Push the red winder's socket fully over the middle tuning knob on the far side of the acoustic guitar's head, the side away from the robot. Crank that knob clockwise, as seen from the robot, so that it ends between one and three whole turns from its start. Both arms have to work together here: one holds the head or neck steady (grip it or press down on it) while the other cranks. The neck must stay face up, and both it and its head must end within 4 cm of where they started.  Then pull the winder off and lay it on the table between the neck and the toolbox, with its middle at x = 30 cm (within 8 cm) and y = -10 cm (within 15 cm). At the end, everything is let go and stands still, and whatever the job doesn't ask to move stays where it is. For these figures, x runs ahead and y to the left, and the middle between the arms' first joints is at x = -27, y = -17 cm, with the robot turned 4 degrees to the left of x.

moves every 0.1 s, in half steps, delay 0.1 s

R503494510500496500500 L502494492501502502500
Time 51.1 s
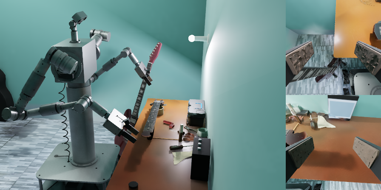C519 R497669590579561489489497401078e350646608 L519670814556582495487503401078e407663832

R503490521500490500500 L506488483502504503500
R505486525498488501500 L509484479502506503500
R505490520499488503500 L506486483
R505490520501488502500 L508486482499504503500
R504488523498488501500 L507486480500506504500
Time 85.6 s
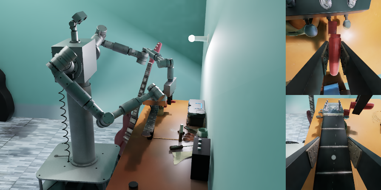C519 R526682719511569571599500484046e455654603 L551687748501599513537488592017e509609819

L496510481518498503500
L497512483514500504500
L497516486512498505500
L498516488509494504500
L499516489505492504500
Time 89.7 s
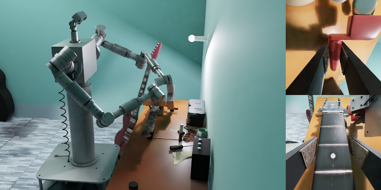C519 R526683719512570571599500483062e455654603 L557698746513589544512455588015e507610793

R491478480500500500506 L508482482474500499500
R489474476 L504478484470500501500
R488474475 L508478486470500501500
R490474474 L507480484469500499500
R491474475 L507480484469500499500
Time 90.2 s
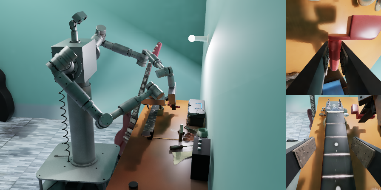C519 R523679713512571570599500484071e454653599 L559693740514597521514477596015e509609805

R489474476 L507480484470500501500
R488474475 L507480484470500501500
R494486485 L503488494482500501500
R498496497
hold
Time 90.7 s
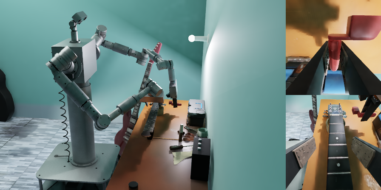C519 R521673707512571570599500484071e453653594 L561688737514599499513499599015e509611818

hold
hold
L500512472e495512475
L494544413494500501500e485538421
L480568376491500505500e469552386
L471560401497502506500e470542404
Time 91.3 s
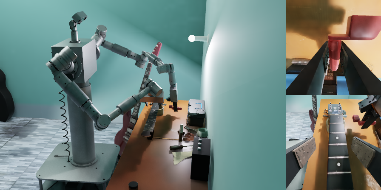C519 R521673707512571570599500483071e453653594 L560695726513599497512502599015e507615810

L478528453e483518454
L493502488
hold
hold
hold
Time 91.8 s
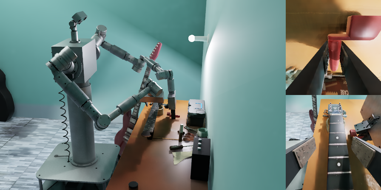C519 R521673707512571570599500483071e453653594 L556700715510599495514504599015e504620798

hold
R497490495501500502507 L500504500
R492480491500500500507 L503506501
R493476488 L502506499
R496486493
R496486493 L500502500497500499500
R494478490 L500504500
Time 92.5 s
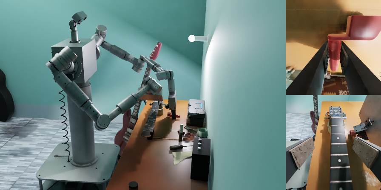C519 R520669706512571570599500483077e453652593 L557701716511599495514504599015e504620798

R493476488 L501506502
R496486493 L500504500
R496486493
R492478491
R491476489
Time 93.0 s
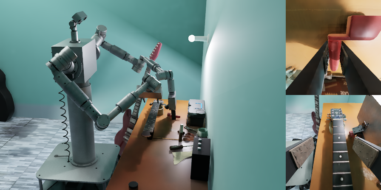C519 R518664703511571570599501483077e454651591 L557701715511599494514505599015e504620799

R495486491
R495486491 L500500500500500500514
R494478490 L500500500500500500514
R494476490
R496486493
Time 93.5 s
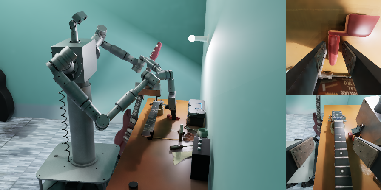C519 R516659700511571570599501483077e455650589 L557701715511599494514505599028e504620799

R494480490 L497478502500500500506
R488466484 L495454503500500500506
R487462482 L499444505500500500508
R489464481 L501440506500500500507
R490462483 L503440510500498500508
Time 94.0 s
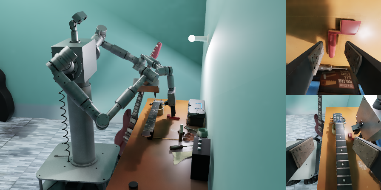C519 R513651697511571570599501483077e456649587 L556693716511599494514504599039e505618801

R488462484 L504442511500498500506
R492478491 L504468507
R499496498 L503492501
hold
hold
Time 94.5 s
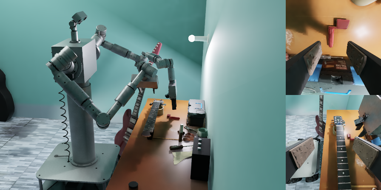C519 R511645694512570570599500483077e457647586 L557683718511599494513504599046e508614803

hold
hold
hold
hold
hold
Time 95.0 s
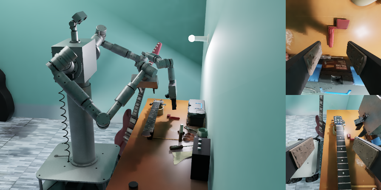C519 R511645694512570570599500483077e457647586 L557683718511599494513504599046e508614803

hold
hold
hold
hold
hold
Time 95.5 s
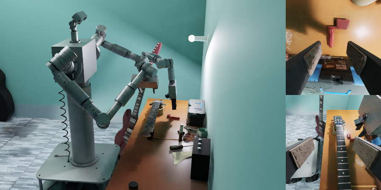C519 R511645694512570570599500483077e457647586 L557683718511599494513504599046e508614803

hold
hold
hold
hold
hold
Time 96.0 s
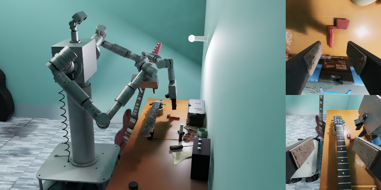C519 R511645694512570570599500483077e457647586 L557683718511599494513504599046e508614803

done
